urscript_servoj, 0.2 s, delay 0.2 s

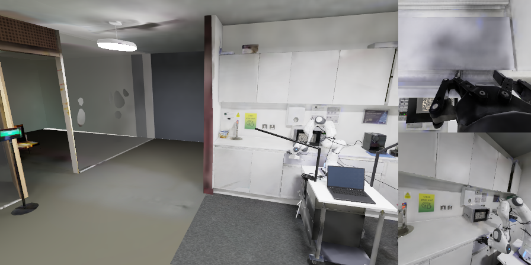R joints 15 33 52 -141 -114 102 154, 355 398 -57, 89 1 -45, 0 100 1, 88. Camera -2714 901 913, 94 27 -23, 28 -96 0
servoj([0.2621, 0.5749, 0.8996, -2.4535, -1.9855, 1.7755, 2.6844])
rq_move(0)

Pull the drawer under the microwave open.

servoj([0.2379, 0.6387, 0.8926, -2.4164, -1.9964, 1.7924, 2.6569])
